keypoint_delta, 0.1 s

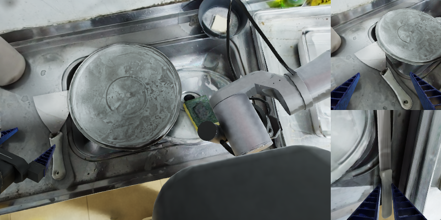R 255 706 133, 42 90 13, 88 -44 18, 23. L -312 620 108, 31 64 70, 92 -1 -39, 102. Camera 844, 0 96 28, 100 0 0

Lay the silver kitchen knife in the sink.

R493477500520490504479511495 L500500500504500498496500502
